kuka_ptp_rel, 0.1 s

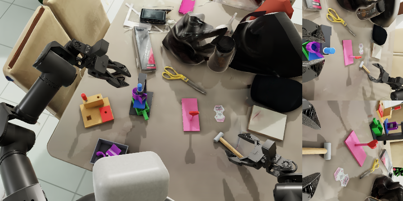R joints -142 -127 154 -101 -33 4 53, 370 -392 57, 56 63 -54, 75 -66 0, 92. L joints -68 38 -50 -84 23 36 -79, 539 69 255, -5 -76 -64, -100 7 0, 36. Camera 32 -48 1164, 42 2 -91, 7 -100 1

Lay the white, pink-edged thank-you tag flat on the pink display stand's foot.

R: PTP_REL {A1 0.28, A2 0.55, A3 -0.18, A4 0.52, A5 0.10, A6 -0.61, A7 0.30}
L: GRIP(35.9)
